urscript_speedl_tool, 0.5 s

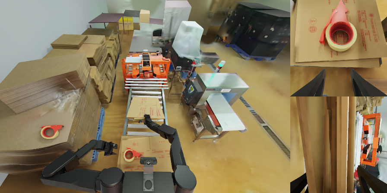R 41 1206 753, -29 50 81, -2 -85 52, 66. L -221 1085 325, 61 79 1, 2 -1 -100, 45. Camera 2155, 3 74 67, 100 -3 0

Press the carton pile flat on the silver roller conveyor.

speedl(in_tool([-0.016, -0.086, 0.021, 0.25, -0.03, 0.11]), a=5) # right
rq_move(36) # right
speedl(in_tool([0.000, 0.000, 0.000, 0.00, 0.00, 0.00]), a=5) # left
rq_move(140) # left
